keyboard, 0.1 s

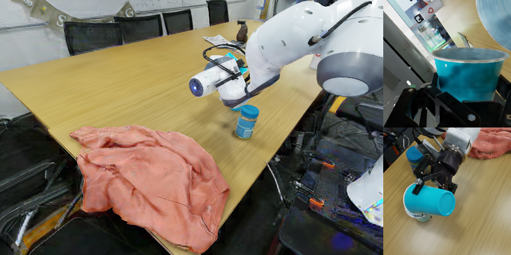R 232 377 942, 58 11 81, -52 81 27, 83. Camera 570, 4 61 79, 100 -6 0

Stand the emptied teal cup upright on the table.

> d2 r5 w3 k2 q1 l4
